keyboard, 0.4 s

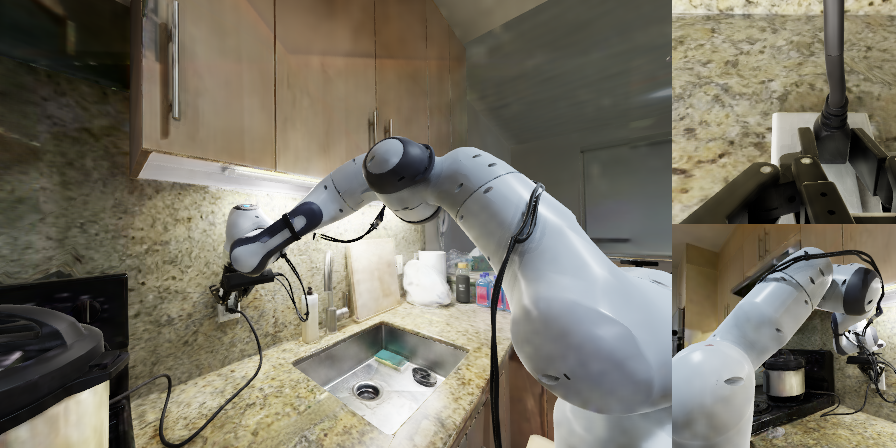R -339 243 767, -28 89 36, -74 4 -67, 21. Camera 441, 0 -2 100, 100 1 0

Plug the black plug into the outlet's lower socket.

> d10 s9 k1 l2 z15
